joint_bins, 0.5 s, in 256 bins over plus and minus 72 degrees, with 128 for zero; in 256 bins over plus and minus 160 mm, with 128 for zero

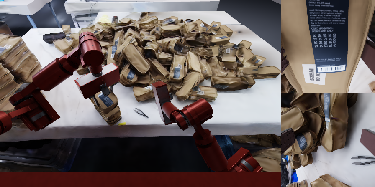R joints 128 -102 -123 -96 -13 84 104, 546 -74 145, 82 13 -56, -51 -28 -81, 93. L joints -146 -98 147 -83 -41 118 72, 505 170 157, 7 5 -100, -65 76 -1, 75. Torso joints 588. Base. Head 0 49. Camera 110 2 653, 66 0 -76, 0 -100 0

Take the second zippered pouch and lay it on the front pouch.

131 129 122 130 126 131 134 255 133 129 130 128 131 124 129 95 128 128 128 128 128 128
